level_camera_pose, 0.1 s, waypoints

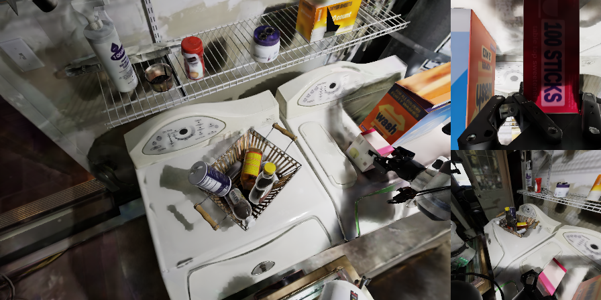R 575 797 459, -41 37 84, -90 1 -44, 56. Camera 909, 0 87 50, 100 0 0
R644699365459537584410501456056

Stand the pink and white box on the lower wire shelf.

R643691365460537584410501457016
